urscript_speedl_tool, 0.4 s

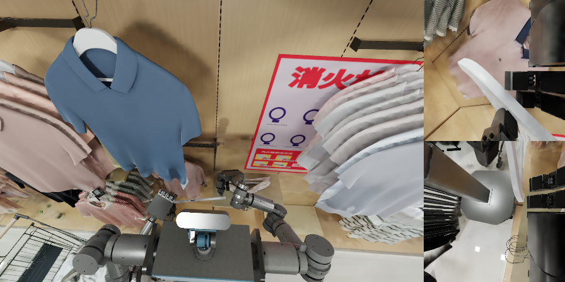R 88 1072 509, -10 76 -65, -60 -56 -57, 71, tips -106 -36 152, -143 -111 151, -120 -131 152, -51 -80 42, -35 -101 41. L -264 1173 480, 7 86 51, -17 -49 86, 8, tips -113 66 133, -111 90 132, -74 88 118, -47 84 39, -29 104 39. Camera 1387, 0 75 66, 100 0 0

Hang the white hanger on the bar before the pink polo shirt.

speedl(in_tool([0.000, 0.000, 0.000, 0.00, 0.00, 0.00]), a=5) # right
rq_move(145) # right
set_thumb([0.000, 0.000, 0.000]) # right
set_index([0.000, 0.000, 0.000]) # right
set_middle([0.000, 0.000, 0.000]) # right
set_ring([0.000, 0.000, 0.000]) # right
set_little([0.000, 0.000, 0.000]) # right
speedl(in_tool([0.265, 0.011, -0.069, 0.58, 0.13, -0.21]), a=5) # left
rq_move(246) # left
set_thumb([0.000, 0.000, 0.000]) # left
set_index([0.000, 0.000, 0.000]) # left
set_middle([0.000, 0.000, 0.000]) # left
set_ring([0.000, 0.000, 0.000]) # left
set_little([0.000, 0.000, 0.000]) # left
